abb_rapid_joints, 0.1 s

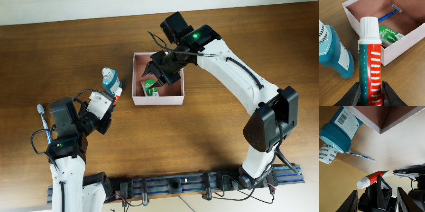R joints 31 110 101 -62 -40 90, 316 66 212, -10 69 -72, -80 -48 -35, 38. L joints 10 49 31 -27 34 38, 263 194 160, 66 -46 -60, -63 -77 -10, 20. Camera -3 45 865, 33 -1 -94, -8 -100 -1
T_ROB_R: MoveAbsJ [30.6,109.6,101.2,-61.7,-39.9,90.2], vmax, fine, tool0;
T_ROB_R: g_MoveTo 37.7;
T_ROB_L: MoveAbsJ [9.5,49.4,31.1,-27.5,34.1,38.2], vmax, fine, tool0;
T_ROB_L: g_MoveTo 20.4;

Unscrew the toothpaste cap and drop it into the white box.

T_ROB_R: MoveAbsJ [29.0,108.7,99.0,-62.9,-46.7,99.2], vmax, fine, tool0;
T_ROB_R: g_MoveTo 36.2;
T_ROB_L: MoveAbsJ [7.1,62.8,31.4,-13.4,49.1,56.1], vmax, fine, tool0;
T_ROB_L: g_MoveTo 13.4;
